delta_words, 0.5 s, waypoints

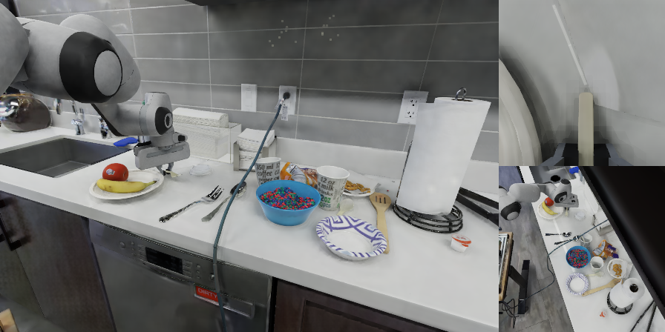R -308 385 861, 0 100 -3, 70 2 71, 9. Camera 400, 1 38 92, 100 -1 0

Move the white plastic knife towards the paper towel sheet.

R left 3 up 1 away 13 tipaway 2 ccw 1 close 5
